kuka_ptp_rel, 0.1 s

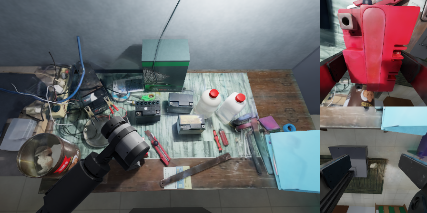R joints 156 -60 56 115 87 -136 -109, 288 -403 166, -1 2 -100, 3 -100 -2, 86. L joints -156 -105 142 -43 -41 99 28, 514 174 104, 0 0 -100, -96 -28 0, 71. Camera 403 74 773, 41 -1 -91, -1 -100 1

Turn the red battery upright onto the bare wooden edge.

L: GRIP(29.3)
